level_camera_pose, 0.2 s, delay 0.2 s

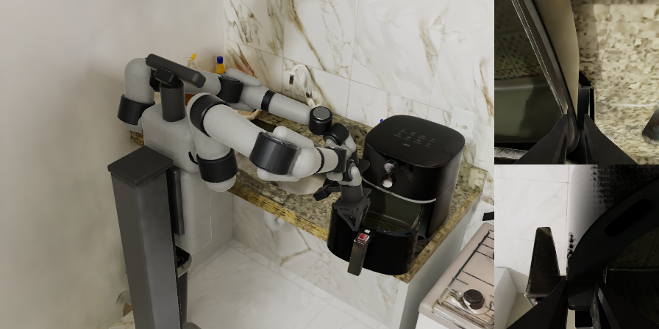R 298 1035 1222, 21 97 -14, 55 0 83, 23. L 313 1037 1406, 23 96 13, -76 9 64, 14. Camera 1337, 0 56 83, 100 0 0
R574759556521597486555500583023 L578759601523596513424509564014

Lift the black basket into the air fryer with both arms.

R574759556521597487556499583000 L575746603523597512427509568015
